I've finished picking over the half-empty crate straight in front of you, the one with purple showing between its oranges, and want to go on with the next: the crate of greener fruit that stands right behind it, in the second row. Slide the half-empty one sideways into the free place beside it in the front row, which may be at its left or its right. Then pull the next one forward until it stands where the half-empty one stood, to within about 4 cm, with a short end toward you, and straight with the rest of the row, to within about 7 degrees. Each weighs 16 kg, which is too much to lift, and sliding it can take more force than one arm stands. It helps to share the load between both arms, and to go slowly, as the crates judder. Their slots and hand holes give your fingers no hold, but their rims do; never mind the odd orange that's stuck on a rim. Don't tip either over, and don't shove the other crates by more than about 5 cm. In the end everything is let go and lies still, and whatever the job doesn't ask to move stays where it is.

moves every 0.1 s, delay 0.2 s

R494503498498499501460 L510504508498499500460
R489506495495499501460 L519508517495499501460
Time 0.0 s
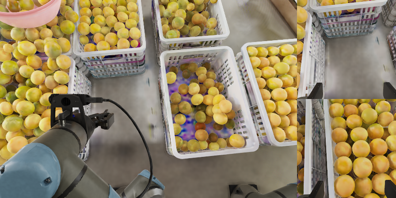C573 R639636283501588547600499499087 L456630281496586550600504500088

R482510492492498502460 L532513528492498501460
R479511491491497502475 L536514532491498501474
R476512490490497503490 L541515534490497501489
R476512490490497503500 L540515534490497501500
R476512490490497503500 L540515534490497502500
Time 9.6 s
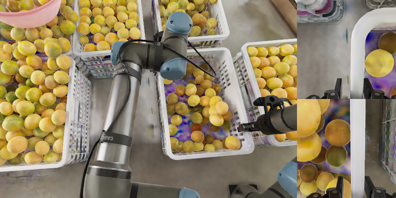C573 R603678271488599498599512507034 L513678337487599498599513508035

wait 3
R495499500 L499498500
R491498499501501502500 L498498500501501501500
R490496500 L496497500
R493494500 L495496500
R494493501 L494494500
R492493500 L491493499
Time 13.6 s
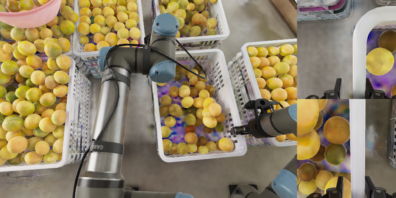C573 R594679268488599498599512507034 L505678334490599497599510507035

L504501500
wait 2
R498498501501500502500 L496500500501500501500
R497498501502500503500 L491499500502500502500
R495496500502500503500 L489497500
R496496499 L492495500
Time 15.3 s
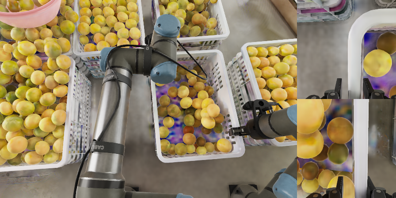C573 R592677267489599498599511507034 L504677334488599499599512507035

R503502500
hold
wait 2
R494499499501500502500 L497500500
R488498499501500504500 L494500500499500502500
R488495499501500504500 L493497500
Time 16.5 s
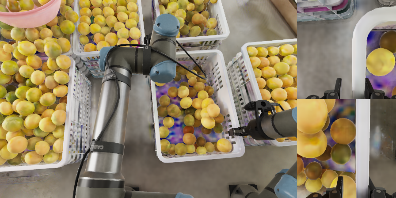C573 R590676267486599499599514507035 L503677334487599497599513506035

R483491500 L478488499
R483490500 L477488499
R483490500501499502500 L478488499
R483490500 L478487499501498502500
R476485500 L472484497
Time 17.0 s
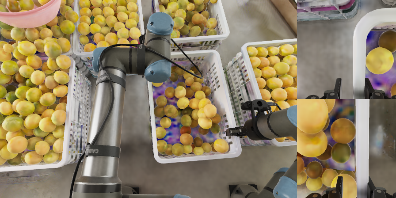C573 R586674266487599499599514507035 L498675333488599497599513506035

R500500500500500500500 L500500500500500500500
R500500500 L500500500
R511502502 L515505503
R508502502 L510503502
R505499501 L504499501
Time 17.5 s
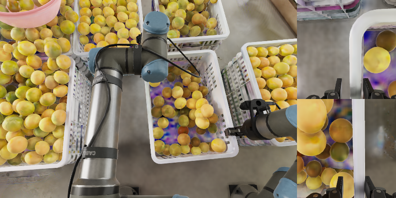C573 R586673266487599499599513507034 L498676333488599497599512506035

R500499500
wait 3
R498506501 L498504499
R496512501 L496509499501499501500
R495518501500499501500 L493513498
R495518500 L493512499502499502500
R495518500 L493511498
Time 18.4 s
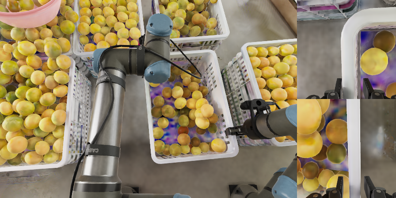C573 R586676267486599499599514507034 L498678333487599497599513507035

R496515500 L494510499
R497507500 L496503499
R498500500 L497498500
R498495500 L497494500
R497495501 L496493500
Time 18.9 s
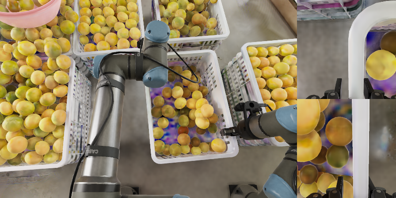C573 R584681267486599499599514508034 L496682333486599498599514508035

R495494500 L493492500501499501500
R493494500 L491492500
R490493499 L487491500
R485492500 L482489499
R481490499500499503500 L477486498
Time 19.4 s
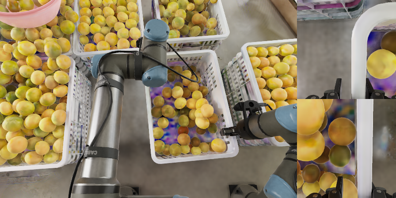C573 R583680267488599498599512507035 L496681333486599498599514508035

R480489500501499503500 L475485499
R500500500500500500500 L500500500500500500500
R500500500 L500500500
L499500500
R503502500
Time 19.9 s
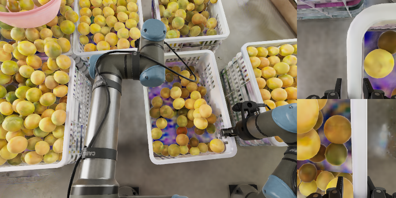C573 R582680266489599497599512507034 L495680333487599498599513508035

L503501500
hold
hold
R499499500501500502500 L499498499
R497498499501499503500 L497497499500500501500
R496496499501499503500 L495495499
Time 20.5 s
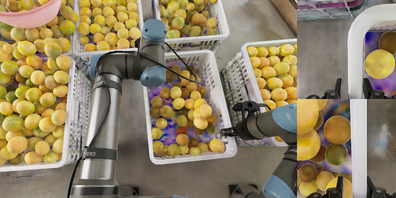C573 R583680266488599498599512507034 L494680332487599498599513508035

R496495500 L494494501
R494494500 L493492501
R492493500 L491491501
R489494500 L486490500
R485492499 L481488500
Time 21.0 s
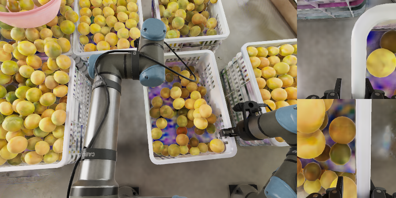C573 R582679266487599498599514508035 L493679332487599497599513507035

R481490499 L477485499
R500500500500500500500 L500500500500500500500
R500500500
R511506502 L505502501
R511508502
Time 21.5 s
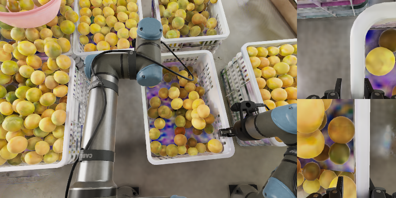C573 R581678266488599498599512507034 L493679332489599497599512507034

R507505501
R504502500
hold
hold
hold
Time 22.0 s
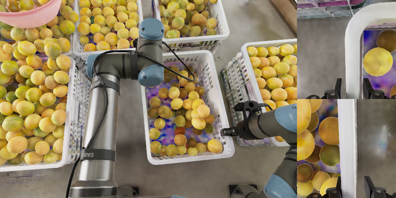C573 R584680266487599498599513508034 L493679332487599497599513507034

R494499499501499501500 L497499500501499501500
R489499499501499502500 L495498499503498503500
R489497499 L493497499502498503500
R493495500 L494494500
R494493500 L494493500
R492492500 L492493500
R490493500 L487492500
R489494500 L483490499
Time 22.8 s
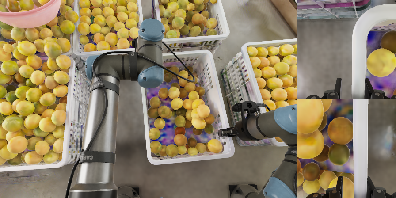C573 R579678266485599499599515508034 L491678332486599498599514509035

R485492500 L479489499
R481490500 L473484498
R476486500501499503500 L469483497
R500500500500500500500 L500500500500500500500
R500500500500500500500 L500500500
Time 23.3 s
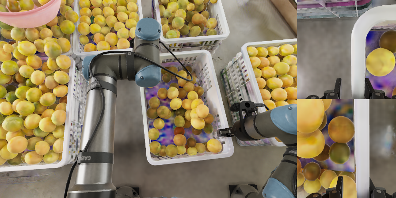C573 R578678265488599498599512508036 L489677331487599498599513508035

R497499501 L511503503
R497500499 L507502502
L504501501
L501499500
hold
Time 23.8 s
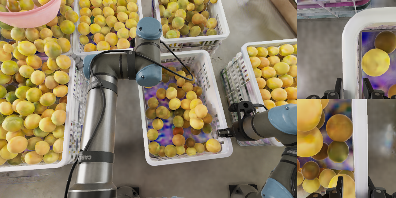C573 R578678265488599497599512508034 L491678332487599497599513508035

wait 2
R499499500501499502500 L495498499501499501500
R498499499501498504500 L491498499502499502500
R497496499501498503500 L490496499
R497495499 L493496500
R494493499 L493494500
R491493500 L491493500
R487492499 L488492499
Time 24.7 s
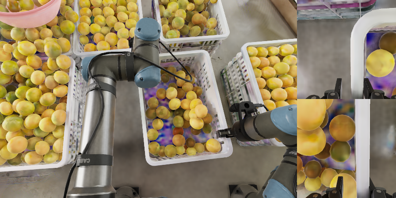C573 R578677265487599498599513509035 L488677331485599499598515509035

R483490499 L484491499
R479487499501499503500 L480489499
R474485499 L475487498
R500500500500500500500 L500500500500500500500
R500500500 L500500500
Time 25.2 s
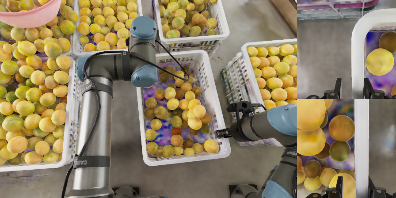C573 R576675265488599498599512509034 L486676331487599498599513509034

R508503501 L508504502
R506503501 L502502501
R504502500
hold
hold
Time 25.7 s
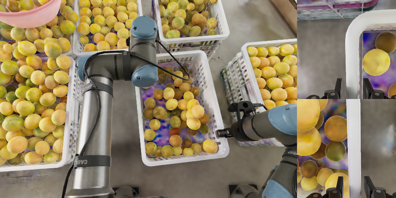C573 R577676265488599498599512509034 L486676331487599498599514509034

R498506501500500501500 L498506499
R495512502500499502500 L497512498500499501500
R493517503500499503500 L496517497
R494516502 L496516498500498501500
R497508501 L498509499
R498501500 L498502500
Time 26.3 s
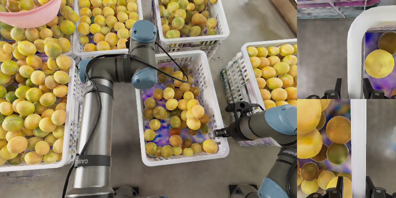C573 R575680266485599498598515510034 L485680331486599498598514510034

R497495500 L497497500
R496494500 L495495500
R494494500 L493494500
R493494500 L491492500
R489493499 L487491500
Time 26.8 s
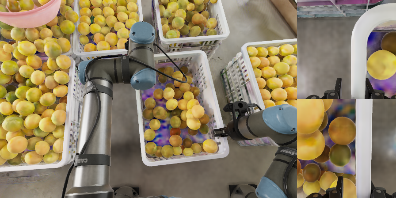C573 R574680266485599498598515510034 L484681331486599497598514510035

R484491499 L482488500
R480489499501499503500 L478486499
R473485499501499503500 L476486500502500503500
R470485498 L472484499502500503500
R500500500500500500500 L500500500500500500500
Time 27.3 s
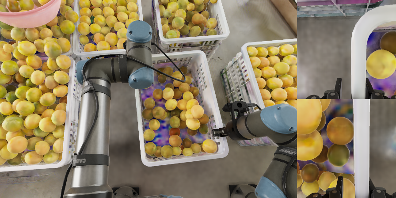C573 R571678266487599498599513510035 L483680330487599496599513510034

L500500500
R508503501 L516508502
L511506501
L504502500
hold
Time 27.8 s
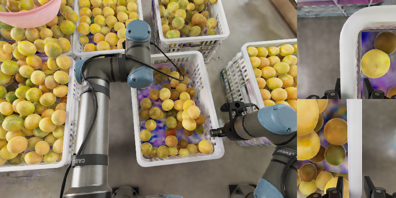C573 R571678266487599498599513510034 L484680331487599496599513510034

hold
R497500499 L495497499501500501500
R494499499501500502500 L490494499502500502500
R492500499 L487492498502500503500
R494498500 L490492499
R495496500 L493493500
R494493500 L493493500
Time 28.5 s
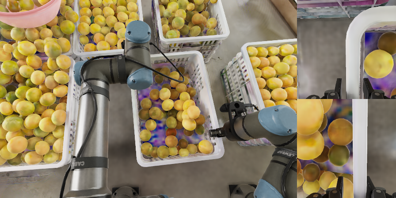C573 R569678266485599499598515510034 L480679330485599498598515510034

R492492499 L492492500
R488491499 L488492499
R484490499 L484490499
R476483499 L479487499
R475484498 L475485498
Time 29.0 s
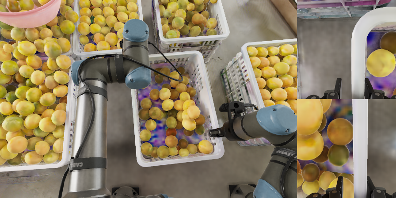C573 R569678266486599499599514509034 L480678330485599498598515509035

R500500500500500500500 L500500500500500500500
R500500500 L500500500
R505501502 L512506501
R504502502 L508504501
R503502500 L504502500
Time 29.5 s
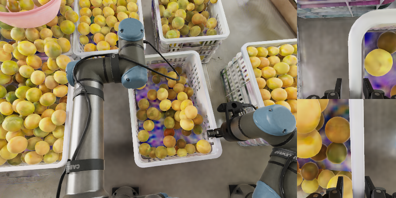C573 R568677266487599498599513509034 L478677330486599497599514509035

hold
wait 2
R497505501500499501500 L497504499501499501500
R494510501501498502500 L494509498501498502500
R492514501501498503500 L492512497501498502500
R495507500 L494506498
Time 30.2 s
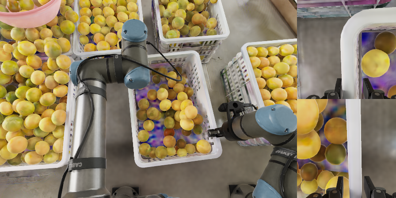C573 R568679266486599498598514510034 L479680330485599498598515510035

R497500500 L496500498
R498494500 L497494499
R496492501 L495493500
R494492500 L493492501
R492493500 L491492500
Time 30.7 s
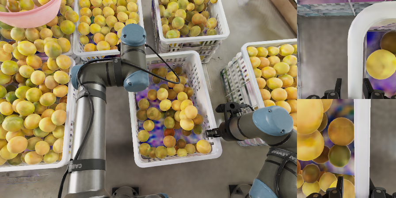C573 R566679266484599499598516511034 L477680329485599498598515511035

R488493499 L488492500
R484491499 L484491500
R478487498 L479487500
R500500500500500500500 L500500500500500500500
L500500500500500500500
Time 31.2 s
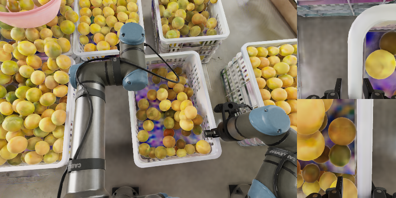C573 R566680265487599498599513510034 L475679329487599497599513510036

R510504501 L497499499
R512505503 L498499498
R511505502 L503500500
R503502500
hold
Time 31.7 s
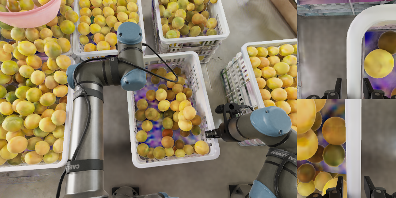C573 R568681265487599498599513510034 L476680329487599497599513510035

hold
R495498499500500501500 L498499499501500501500
R489496499500500503500 L497499499501500503500
R488494499 L495497500501500503500
R492493500 L496495501
R493493500 L494494501
R493493500 L492493500
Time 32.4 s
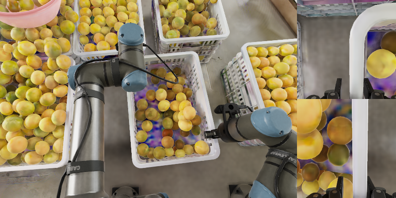C573 R565679265484599498598516510034 L475679329484599498598516510035

R489493500 L488492500
R485492500 L484490500
R481490499 L478486500
R500500500500500500500 L500500500500500500500
R500500500 L500500500500500500500
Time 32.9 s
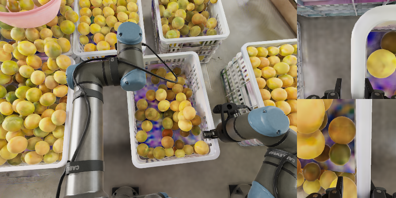C573 R564678264487599498599514510034 L474679329486599497599514509035

R506500500 L495498499
R504500501 L498499499
R504501499
hold
hold
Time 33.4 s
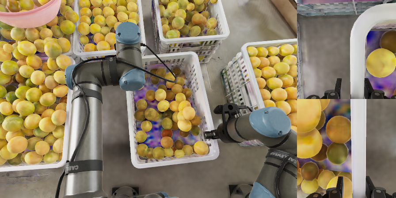C573 R565679264486599498599514510034 L474680328486599497599514509034

hold
R498499500500500501500 L500496500501499501500
R497499500501499502500 L500494500502499502500
R495496500 L498493500
R496495500 L497494500
R494493500 L494495500
R493494500 L491493500
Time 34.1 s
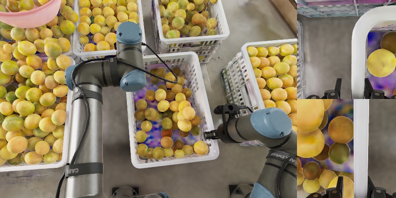C573 R564678264485599498598515511034 L474678328485599498598515510035

R489493500 L487492501
R484491500 L482490501
R481489499 L478488501
R476486500501500503500 L474487500
R472485500501500503500 L471485501502499503500
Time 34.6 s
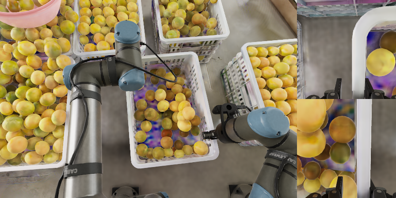C573 R563677263487599498599513510034 L473677328487599497599514509035

R500500500500500500500 L500500500500500500500
R500500500 L500500500
R505500501 L497499500
R502499503
hold
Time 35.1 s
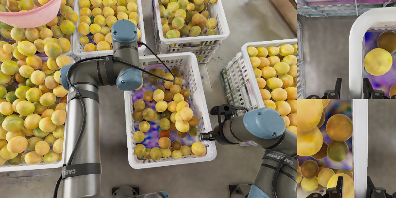C573 R562677263488599497599512510034 L472677328487599498599513509035

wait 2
R499506501501501501500 L499506500500500501500
R498512502501501503500 L499513499500500502500
R497516503501501504500 L499518499500500503500
R498507502 L499512499
R498500501 L499503500
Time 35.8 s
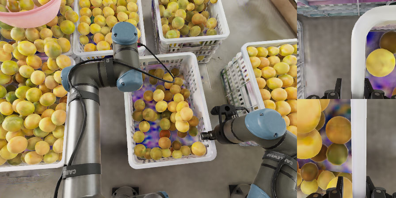C573 R562680263485599498598515509034 L472680328485599498598515510035

R498494500 L498497500
R496493500 L496495500
R494493500 L493495501
R492493500 L490493501
R489494500 L486492501
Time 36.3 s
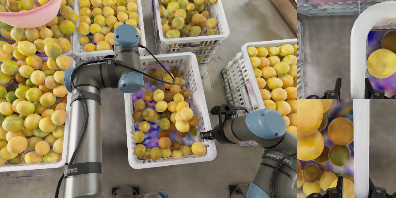C573 R561679264484599498598516509034 L472680328485599497598515509035

R485492500 L481490500
R500500500500500500500 L500500500500500500500
R500500500 L500500500
L503500501
R504503500 L505502501
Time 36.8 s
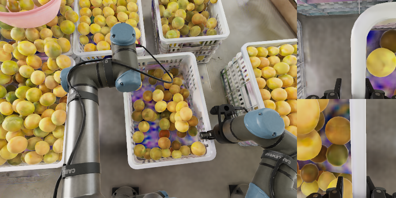C573 R561679263486599498599514509034 L472680328487599497599513509034

L505503501
L504503500
L500502500
L500502500
hold
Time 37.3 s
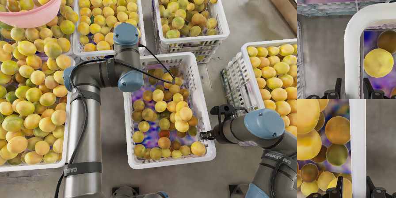C573 R562680263486599498599514509034 L473680328486599497599514509034

hold
R498498500 L500500500501499501500
R497497500500499502500 L499500500502498502500
R495495500 L497498499502499502500
R495494500 L496495499
R494493499 L494493500
R492493499 L492493500
R488492499 L490492500
R484491499 L487492499
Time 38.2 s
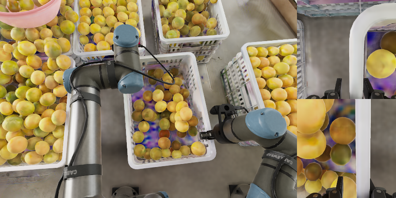C573 R560678263485599498598515509035 L471679328485599499598515510035

R480489499 L483490499
R472485499 L480489500
R470485498 L475486500
R500500500500500500500 L500500500500500500500
R500500500 L500500500500500500500
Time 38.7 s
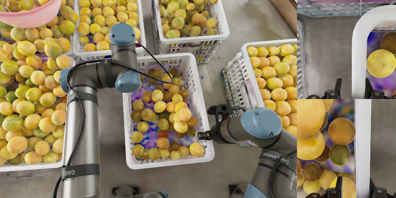C573 R559677263487599497599513509034 L469679328487599498599514509035

R504499501 L496499500
R502499502 L498500498
hold
hold
hold
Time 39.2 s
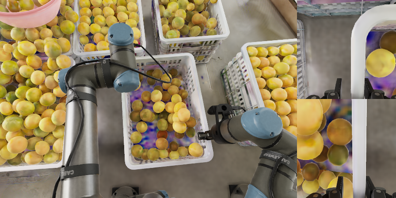C573 R559677263487599497599513509034 L469679328487599498599514509035

hold
R499506499500500501500 L501502500501500501500
R498513499501500502500 L501506500501500502500
R498515500501500503500 L501508499
R498506500 L500504499
R498498500 L499500500
R497494500 L497496501
R496493500 L495494501
